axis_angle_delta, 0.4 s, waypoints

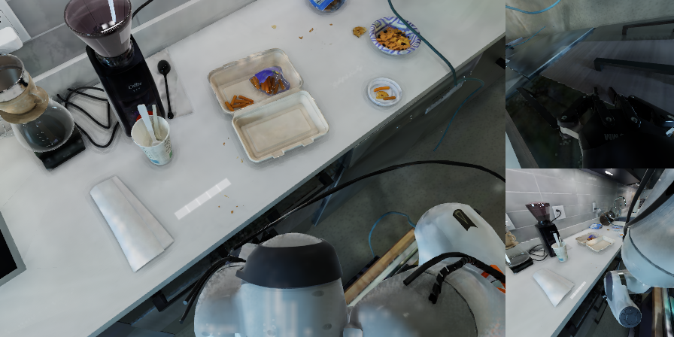R 362 116 -216, 46 -58 -68, 27 82 -51, 28. Camera 149 327 836, 34 -29 -89, -63 -77 0

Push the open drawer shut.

position: 1.1 0.5 -0.3; rotation: 0.31 -0.33 0.89 0.7; gripper: 2.8
